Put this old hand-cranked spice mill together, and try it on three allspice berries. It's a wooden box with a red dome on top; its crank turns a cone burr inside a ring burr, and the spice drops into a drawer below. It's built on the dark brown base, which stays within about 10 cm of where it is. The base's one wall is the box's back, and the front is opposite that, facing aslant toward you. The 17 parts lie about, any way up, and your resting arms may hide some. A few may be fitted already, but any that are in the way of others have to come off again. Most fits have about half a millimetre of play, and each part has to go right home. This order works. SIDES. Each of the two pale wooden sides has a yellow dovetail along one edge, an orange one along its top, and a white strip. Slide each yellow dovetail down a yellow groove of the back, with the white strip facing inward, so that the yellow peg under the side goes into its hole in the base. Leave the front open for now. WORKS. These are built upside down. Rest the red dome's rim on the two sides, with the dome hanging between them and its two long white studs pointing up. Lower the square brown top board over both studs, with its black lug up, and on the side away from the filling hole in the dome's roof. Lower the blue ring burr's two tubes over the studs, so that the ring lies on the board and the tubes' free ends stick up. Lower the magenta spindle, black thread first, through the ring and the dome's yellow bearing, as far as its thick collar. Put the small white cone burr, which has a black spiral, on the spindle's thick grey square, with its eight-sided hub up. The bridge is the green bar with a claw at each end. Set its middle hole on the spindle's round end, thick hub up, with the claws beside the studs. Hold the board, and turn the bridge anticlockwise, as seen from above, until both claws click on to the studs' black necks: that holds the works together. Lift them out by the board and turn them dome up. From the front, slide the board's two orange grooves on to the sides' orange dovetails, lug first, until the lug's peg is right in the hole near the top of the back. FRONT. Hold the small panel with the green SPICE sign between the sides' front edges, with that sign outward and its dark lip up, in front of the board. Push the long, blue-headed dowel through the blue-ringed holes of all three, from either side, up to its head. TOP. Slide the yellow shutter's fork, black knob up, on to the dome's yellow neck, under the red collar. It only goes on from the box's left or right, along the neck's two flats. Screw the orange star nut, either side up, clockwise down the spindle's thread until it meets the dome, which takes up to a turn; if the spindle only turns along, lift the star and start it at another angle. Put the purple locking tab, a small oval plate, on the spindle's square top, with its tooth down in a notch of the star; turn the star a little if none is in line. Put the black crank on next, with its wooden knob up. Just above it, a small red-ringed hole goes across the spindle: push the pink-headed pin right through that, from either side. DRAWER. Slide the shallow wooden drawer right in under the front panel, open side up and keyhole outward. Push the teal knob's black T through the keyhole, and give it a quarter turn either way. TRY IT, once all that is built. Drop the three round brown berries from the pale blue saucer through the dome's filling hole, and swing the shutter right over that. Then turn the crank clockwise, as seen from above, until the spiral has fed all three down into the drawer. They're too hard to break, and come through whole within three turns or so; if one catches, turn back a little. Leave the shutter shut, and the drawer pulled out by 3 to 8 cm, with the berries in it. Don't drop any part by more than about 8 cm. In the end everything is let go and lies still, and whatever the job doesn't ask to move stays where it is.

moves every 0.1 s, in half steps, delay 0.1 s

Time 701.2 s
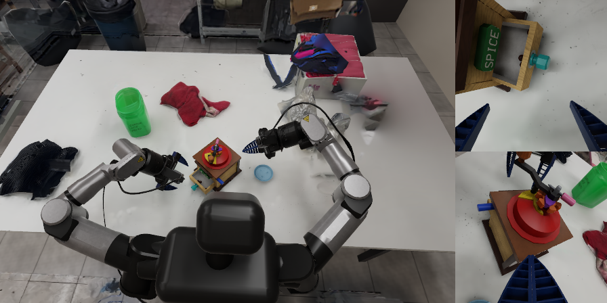C556 R519720399418557502474458587000e597680334 L454743382547587516458538417101e381687320

L496498505490474503500
L497498504493480504500
L497498504493480504500
L496498505490474503500
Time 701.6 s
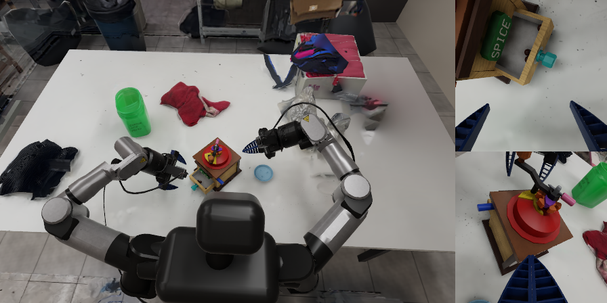C556 R519720399418557502474458587000e597680334 L453742383542589518472532410101e381686321

L496500505493480504500
L498500501498494501500
hold
hold
